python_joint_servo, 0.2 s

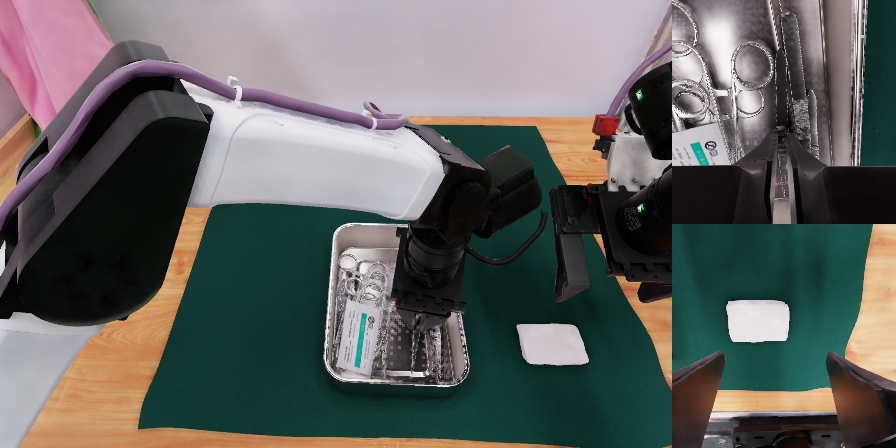R joints 7 65 46 -47 3 6, 223 -284 108, 39 0 -92, -1 -100 0, 84. L joints -61 133 105 -50 -14 -47, 241 -101 19, 30 -6 -95, -22 -98 0, 8. Camera -69 -10 494, 71 2 -70, 2 -100 -1
right.servo_j([0.117, 1.129, 0.797, -0.823, 0.058, 0.111])
right.gripper.move(0.084)
left.servo_j([-1.068, 2.319, 1.833, -0.871, -0.243, -0.819])
left.gripper.move(0.008)

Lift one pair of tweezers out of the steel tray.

right.gripper.move(0.085)
left.servo_j([-1.066, 2.309, 1.859, -0.918, -0.240, -0.823])
left.gripper.move(0.000)
